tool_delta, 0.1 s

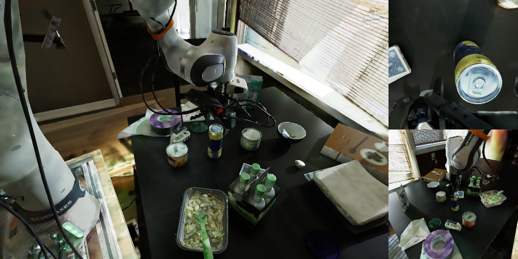R 78 496 589, 0 100 0, -68 0 74, 88. Camera 641, -1 65 76, 100 1 0

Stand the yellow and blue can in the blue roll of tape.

R499500514500500500500
